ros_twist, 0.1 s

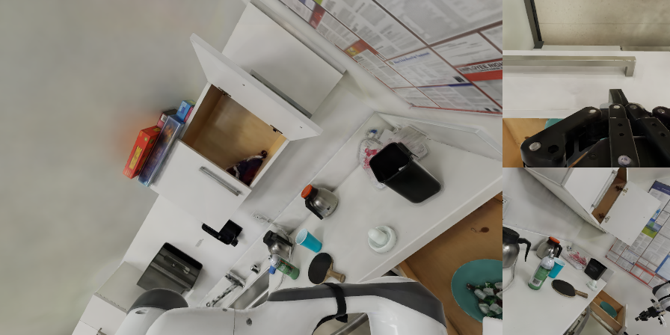R 274 -444 -3, 35 16 -92, -46 89 -2, 0. Camera 106 -659 637, 66 74 -9, 38 -43 -82

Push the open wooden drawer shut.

twist: {linear: {x: -0.025, y: -0.015, z: -0.005}, angular: {x: 0.02, y: -0.01, z: 0.01}}
gripper: {position: 0.000}
